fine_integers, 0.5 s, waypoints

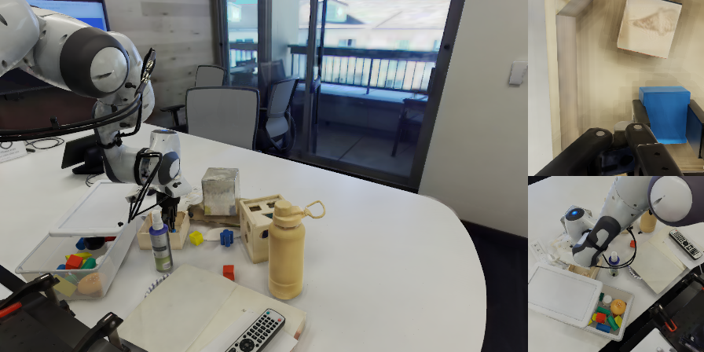R 604 167 25, -6 7 -100, 86 51 -1, 29. Camera 7 -536 648, 78 45 -44, 50 -87 -1
60389,16710,2469,-15142,-26549,-481,2946

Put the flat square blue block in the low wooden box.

60295,16777,2523,-15159,-26553,-543,4259
